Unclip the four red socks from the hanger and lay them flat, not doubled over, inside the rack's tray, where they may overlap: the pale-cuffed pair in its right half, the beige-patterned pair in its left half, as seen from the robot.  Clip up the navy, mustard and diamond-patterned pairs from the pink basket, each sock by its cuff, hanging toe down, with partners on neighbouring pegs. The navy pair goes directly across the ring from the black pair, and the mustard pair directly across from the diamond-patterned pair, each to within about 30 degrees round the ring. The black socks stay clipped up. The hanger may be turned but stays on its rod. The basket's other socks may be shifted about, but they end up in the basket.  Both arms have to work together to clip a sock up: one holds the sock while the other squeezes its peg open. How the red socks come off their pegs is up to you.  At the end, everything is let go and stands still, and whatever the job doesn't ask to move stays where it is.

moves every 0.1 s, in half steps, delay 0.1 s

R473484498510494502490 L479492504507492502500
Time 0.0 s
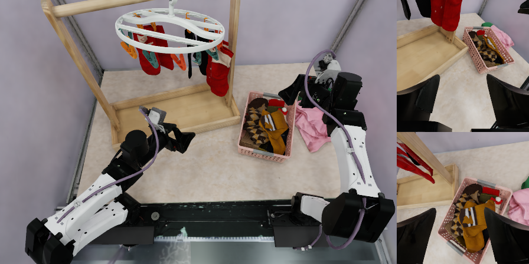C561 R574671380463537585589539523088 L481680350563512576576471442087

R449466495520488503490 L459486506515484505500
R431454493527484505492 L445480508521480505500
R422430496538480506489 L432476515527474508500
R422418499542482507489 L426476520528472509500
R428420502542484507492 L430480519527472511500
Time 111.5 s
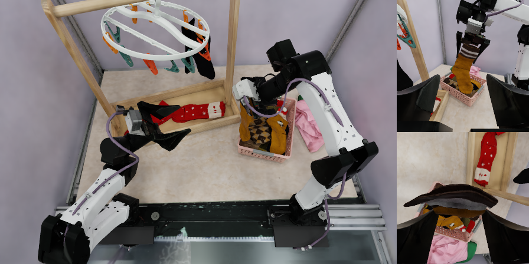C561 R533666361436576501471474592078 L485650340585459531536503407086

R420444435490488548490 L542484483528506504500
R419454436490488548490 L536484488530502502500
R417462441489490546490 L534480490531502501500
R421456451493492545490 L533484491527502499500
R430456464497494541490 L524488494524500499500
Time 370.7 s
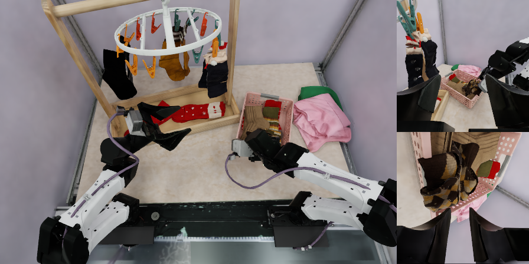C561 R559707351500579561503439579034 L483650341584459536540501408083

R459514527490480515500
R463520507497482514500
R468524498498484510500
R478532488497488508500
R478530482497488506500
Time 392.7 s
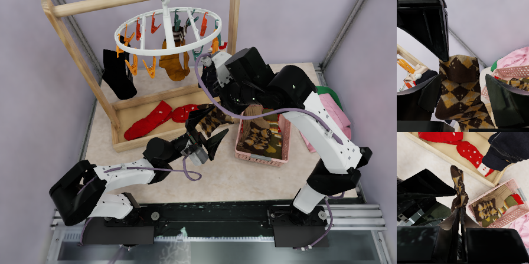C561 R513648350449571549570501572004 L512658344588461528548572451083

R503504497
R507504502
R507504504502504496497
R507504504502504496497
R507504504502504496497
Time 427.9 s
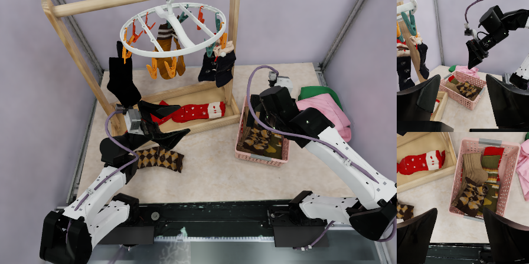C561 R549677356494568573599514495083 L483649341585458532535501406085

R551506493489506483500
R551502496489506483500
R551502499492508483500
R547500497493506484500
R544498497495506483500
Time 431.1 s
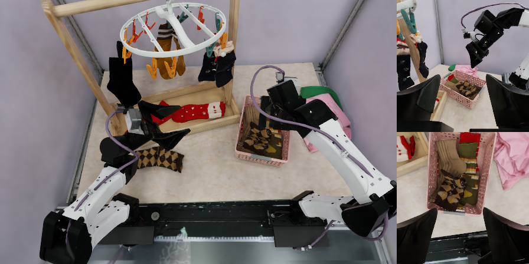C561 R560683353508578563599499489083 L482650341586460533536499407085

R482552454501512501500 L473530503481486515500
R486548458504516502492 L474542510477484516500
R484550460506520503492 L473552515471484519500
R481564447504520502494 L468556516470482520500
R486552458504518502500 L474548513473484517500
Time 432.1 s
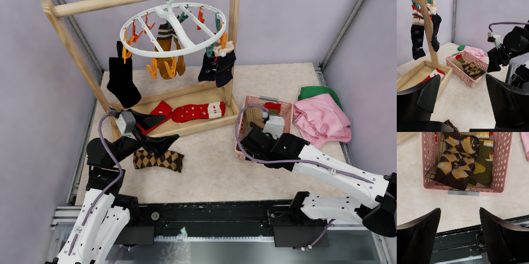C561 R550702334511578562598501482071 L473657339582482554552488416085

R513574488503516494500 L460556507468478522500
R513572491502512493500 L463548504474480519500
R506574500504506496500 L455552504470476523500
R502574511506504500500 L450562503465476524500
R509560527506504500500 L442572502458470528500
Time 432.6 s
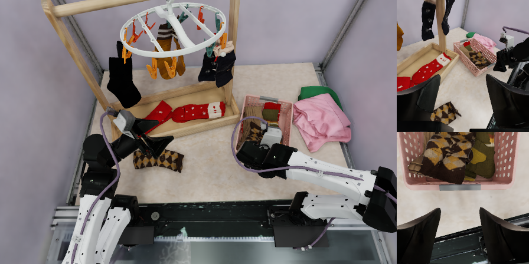C561 R551716330515578561597499476071 L466663340575501566565481426085

R513538543 L439576499457470530500
R511512547 L439580497455470531500
R512508536 L438584498452470531500
R512512522499492496500 L436584496452470531500
R515514516497494494500 L435580495452470531500
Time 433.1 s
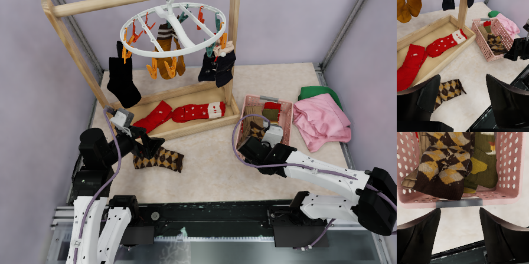C561 R553719337517576562596502472071 L457672340561526575579477443085

R519512518497496494500 L434578491455470531500
R519510518499496496500 L434572491457470530500
R515512513497496497500 L432570489458470531500
R510512505 L431566491458470531500
R498500480 L431564491458470531500
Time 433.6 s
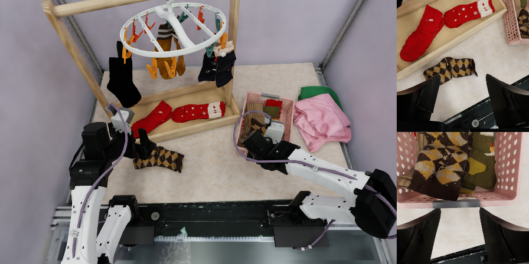C561 R555719341517577562596501473071 L447683340541554573591479465085

R490490457 L431562491458470531500
R486466447 L434558491461470531500
R488446449 L437552491465472527500
R497440465500508494500 L448540491472476523500
R504442475502510493500 L459528492478482518500
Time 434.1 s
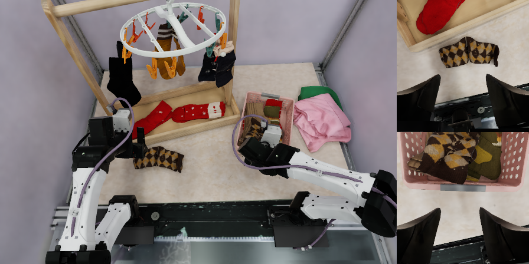C561 R549713334511577563598503478071 L436695339516578560599490487085

R512454478499508490500 L466520493484484515500
R515460481498508489500 L473514495488486511500
R513466488499506490500 L477514496490488507500
R512472489499506490500 L483512497490490504500
R513478491499504490500 L486510497491490503500
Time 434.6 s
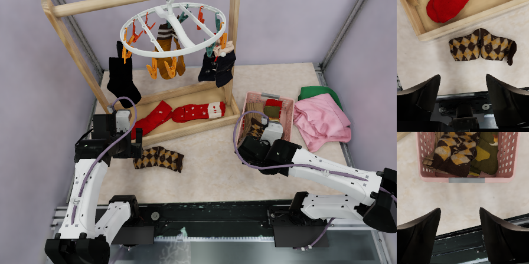C561 R548706332513577562597503476071 L432698339507584555600497493085

R510478490499504490500 L487510498493490504500
R509478492502502490500 L487508498493492504500
R509478492502502490500 L489508497493492504500
R509480495502502490500 L492508497493492501500
R511486498500504492500 L494506497494494500500
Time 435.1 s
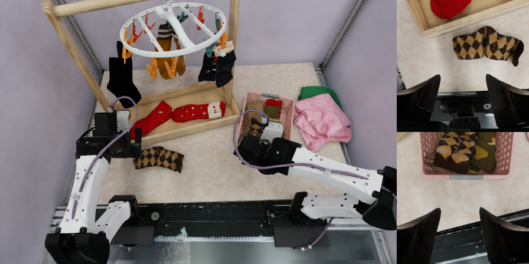C561 R548703330514578562597502476071 L430700339502586551600500496085

R513490499502502493500 L496504498497494500500
R513494499502502493500 L497502497
R511494500502502493500
R511494500502502493500
R511494500502502493500
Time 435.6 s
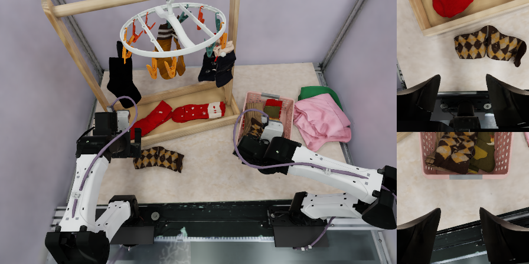C561 R548702330515578561597501475071 L429700339501586551600500498085

R508494500502502493500
R506496500
hold
hold
hold
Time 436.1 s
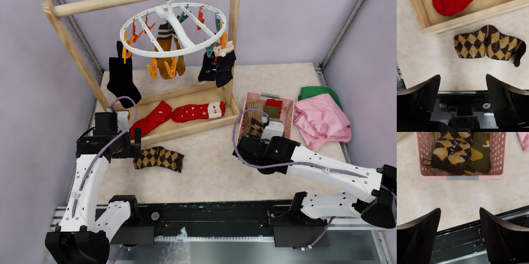C561 R549701330518577562597499474071 L429700338501587550600500499085

hold
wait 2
L500504503499486499500
L500508506499470499500
L500512506497456497500
L501514507497448497500
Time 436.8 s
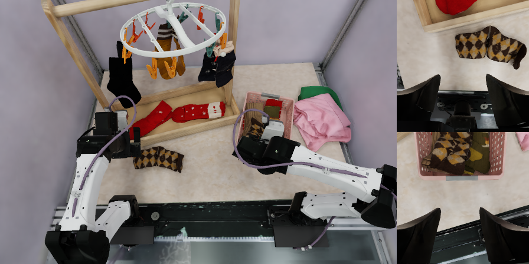C561 R549701330518577562597498474071 L429701338497587549600499507085

L503516509499444496500
L500516508500440497500
L498516507499438499500
L498516507500438500500
L497516506499438499500
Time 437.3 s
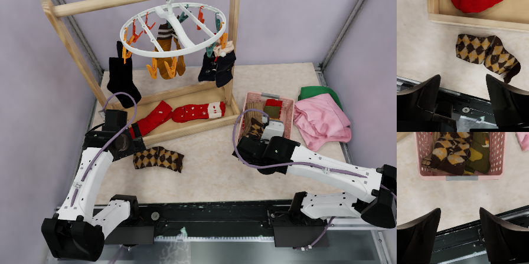C561 R549701330518577562597498474071 L429703340484588544593498537085

L496514504500438500500
L496512504500438500500
L497512503499438501500
L497514500499440501500
L496514498499440501500
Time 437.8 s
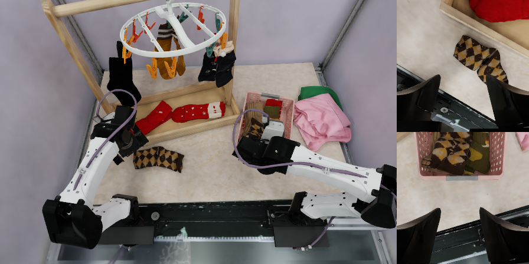C561 R549701330518577562597498474071 L430706343471590534572497569085

L496514496499440501500
L496514496496440501500
L496514496496440501500
L496516493494440503500
L496516490494440503500
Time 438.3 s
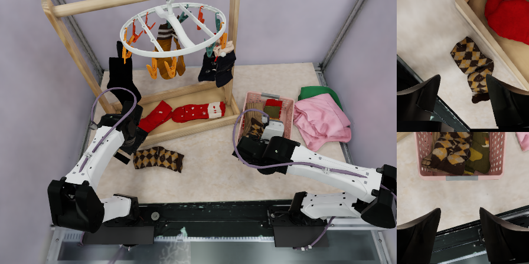C561 R549701330518577562597498474071 L430708344464591522546497589085

L496516490494442503500
L496514487493442504500
L496514487493442504500
L496514484493442504500
L496516484491442503500
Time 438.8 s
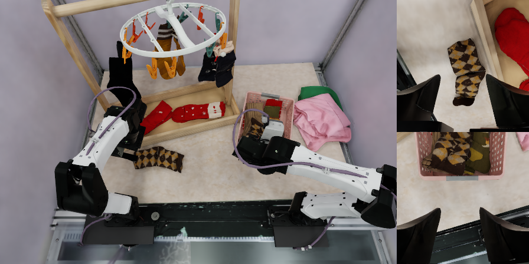C561 R549701330518577562597498474071 L430711347460591507510497599085

L496530481491450503500
L498542483490458501500
L498558483490474501500
L496568484490484501500
L495572483492492500500
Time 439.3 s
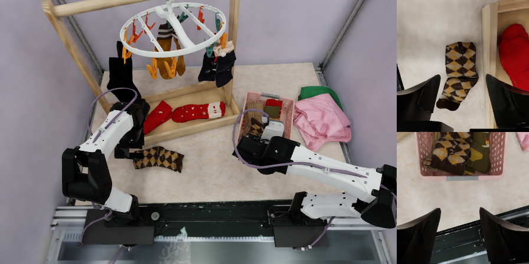C561 R549701330518577562597499474071 L430716348458591497489498599085

L496554487493496498500
L498546489496498498500
L499540490
L498544483492500500500
L496542481489500500500
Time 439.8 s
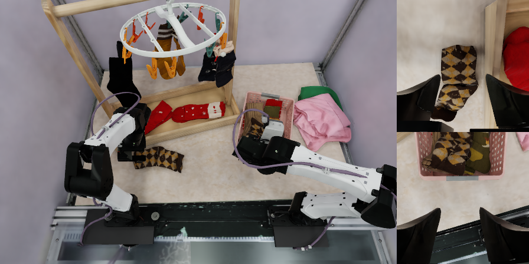C561 R549701330518577562597499474071 L429724349459591497486497599085

L496538481489500500500
L496536479492500500500
L498536477492500500500
L497536476489500500500
L498528477489500500500
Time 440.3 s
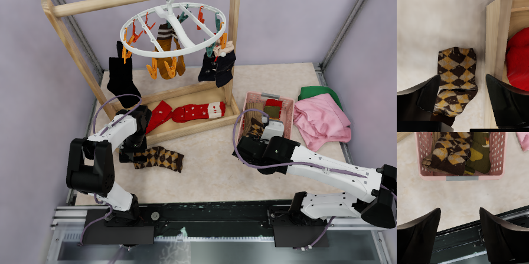C561 R549701330518577562597499474071 L429728350459591497485497599085

L497524476489500500500
L498518474489500500500
L498516472489500500500
L497516470489502500500
L497516470489502500500
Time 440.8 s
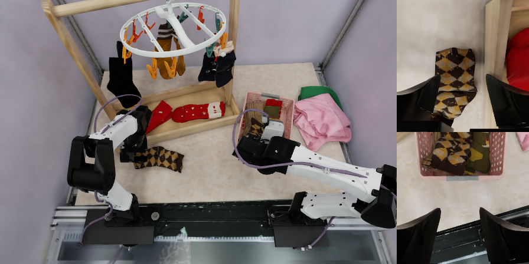C561 R549701330518577562597499474071 L429729350459591497485497599085

L498514474490502501500
L501508483494500500500
L500502492
L500502492
L500500494
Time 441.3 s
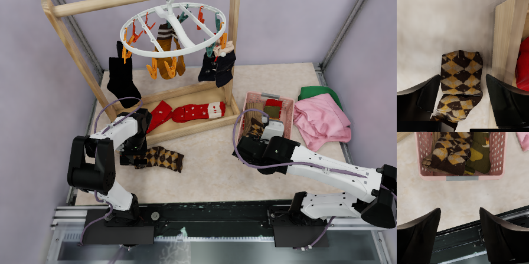C561 R549701330518577562597499474071 L429731347459591494485500599085

hold
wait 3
L503504500
L503512500
L506518500
L507524502
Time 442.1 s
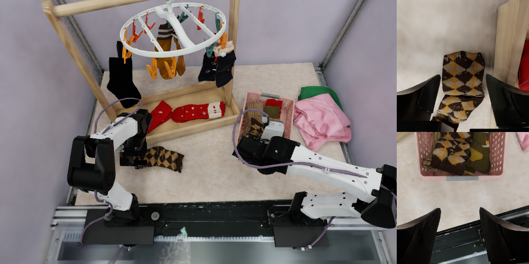C561 R549701330518577562597499474071 L429732346459591492485501599085

L507526507
L507526510
L507522513
L505522514
L505522514
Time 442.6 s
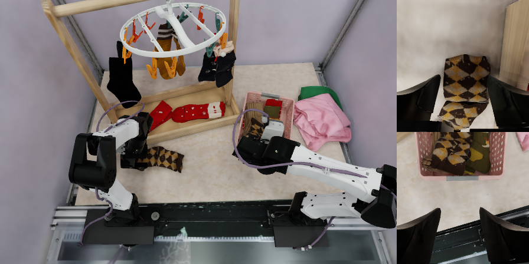C561 R549701330518577562597499474071 L429735345459591491485503599085

L505522511
L505516511
L505514511
L505514511
L505514511
L505514511
L505514509
L505512509
L505512509
L504514507
L504512507
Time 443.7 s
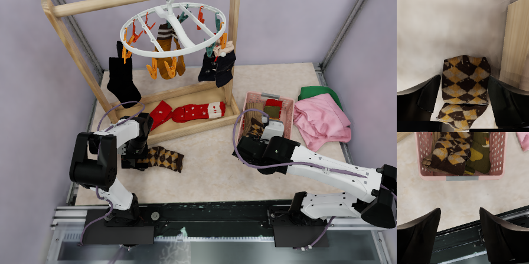C561 R549701330518577562597499474071 L429737345459591491484502599084

L504512507
L505512509
L505514509
L505512509
L504512507
L503510506
L501506507
L501506507503502500490
L503506506501502499490
L503506506501502499481
L503504500499502499481
L504504499499502499481
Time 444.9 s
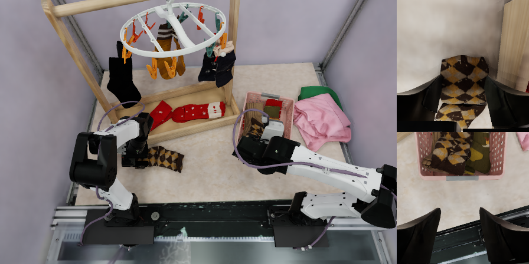C561 R549701330518577562597499474071 L429737346459591493484500599073

L504504499499502499490
L504504499499502499490
L503504500499500499490
L501504499
L501504499
L501504499
L503504500
L503504500
L503504500
L503504500
L503504500
L503504500
L503504500
L503504500
L503504500
L501504499
L501504499
L504480496499506499490
L507454493499512499490
L507430490499516499490
